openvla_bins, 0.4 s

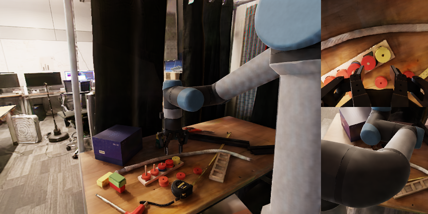R 57 189 717, 4 97 24, 99 -7 13, 48. Camera 444, -3 -97 -24

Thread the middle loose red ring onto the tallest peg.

144 167 95 128 128 128 143
